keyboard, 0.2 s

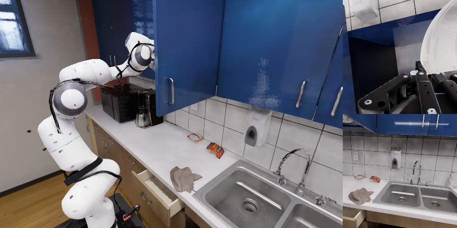R 74 119 1088, 83 38 41, -40 -12 91, 5. Camera 1048, 0 38 93, 100 0 0

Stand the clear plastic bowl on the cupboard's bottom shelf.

> d18 w17 e1 x5
